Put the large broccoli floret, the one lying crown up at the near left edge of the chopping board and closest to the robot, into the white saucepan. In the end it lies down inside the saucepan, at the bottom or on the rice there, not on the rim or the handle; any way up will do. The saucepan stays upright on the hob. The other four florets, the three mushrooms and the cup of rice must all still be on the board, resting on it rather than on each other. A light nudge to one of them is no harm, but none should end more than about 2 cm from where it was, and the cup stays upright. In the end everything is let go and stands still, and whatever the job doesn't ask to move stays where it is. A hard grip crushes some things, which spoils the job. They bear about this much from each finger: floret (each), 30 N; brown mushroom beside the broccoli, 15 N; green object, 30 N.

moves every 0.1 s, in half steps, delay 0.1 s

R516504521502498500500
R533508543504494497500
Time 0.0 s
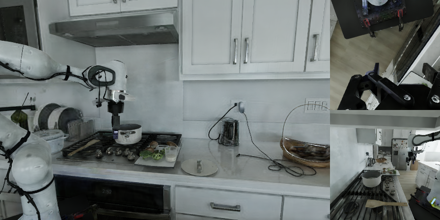C509 R439569458493599488469509595087e347496395

R551512566504492497500
R562514580504492499500
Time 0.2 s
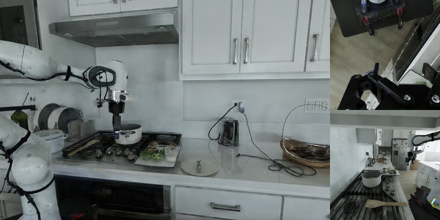C509 R442570461495599490468508594087e349495396

R565512585504492501500
R570510588502494502500
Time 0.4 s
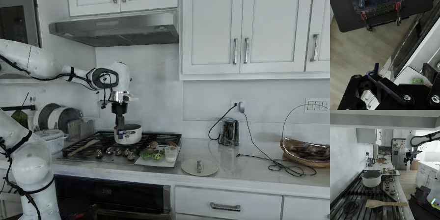C509 R446572466496599491466508594087e353494399

R571508592505494503500
R573508596504494501500
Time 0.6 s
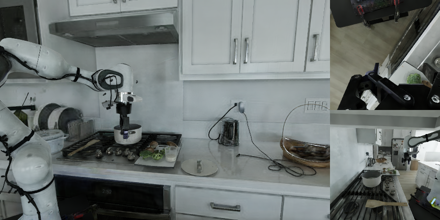C509 R450573471497600491465507593087e359492402

R557504575
R555512575502496502500
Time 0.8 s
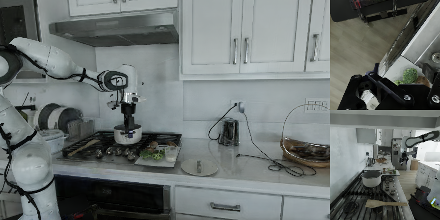C509 R454574477497600492463506593087e364490406

R557520577502496502500
R563526584504496501500
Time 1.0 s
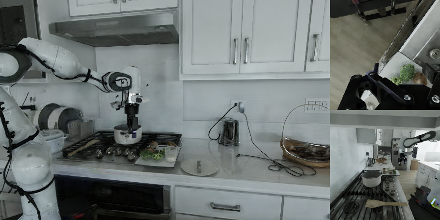C509 R457575481497600493462505592087e368489409

R552520567
R551534564502496500500
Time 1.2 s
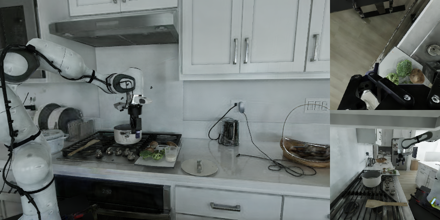C509 R461578486497600494461505592087e373489412

R548540560504496499500
R543540555504494497500
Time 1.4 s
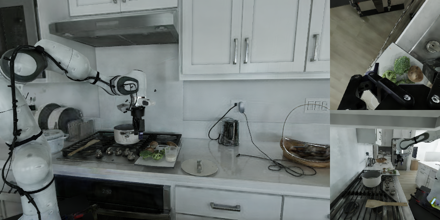C509 R463581489497600495460504592087e377489414

R537540546504494497500
R534536538502494498500
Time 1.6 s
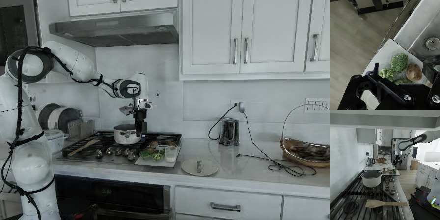C509 R465584492497600496459503591087e380489416

R530530531502494498500
R527524525502492498500
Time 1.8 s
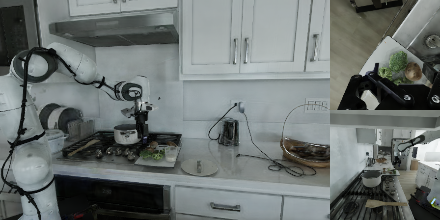C509 R466587494497600496459502591087e382489418

R525518522502492498500
R522516518501492496500
